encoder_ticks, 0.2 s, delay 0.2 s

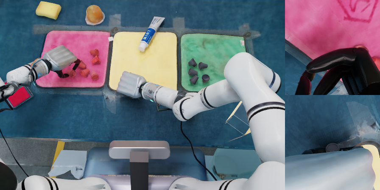R joints 76 -105 2 -71 -53 34 -54, 385 44 15, 0 0 -100, 42 91 0, 28, tips -9 95 123, -22 119 148, -26 80 93, -40 82 78, -56 82 70. L joints -48 -87 10 -42 100 47 -25, 469 293 34, -13 -16 -98, 77 -64 1, 25, tips 11 96 121, 31 119 144, 28 79 83, 42 83 73, 66 79 80. Camera -3 -16 874, 41 2 -91, 2 -100 -2
2915,852,2068,1240,1450,2439,1434,28,-9,95,123,-22,119,148,-26,80,93,-40,82,78,-56,82,70,1501,1060,2167,1571,3191,2584,1769,25,11,96,121,31,119,144,28,79,83,42,83,73,66,79,80

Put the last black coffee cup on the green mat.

2937,915,2070,1154,1513,2452,1394,13,-9,95,124,-22,120,148,-26,80,93,-40,82,78,-56,82,70,1508,1027,2176,1618,3198,2596,1752,42,12,95,124,31,123,145,28,79,83,42,83,73,66,79,80
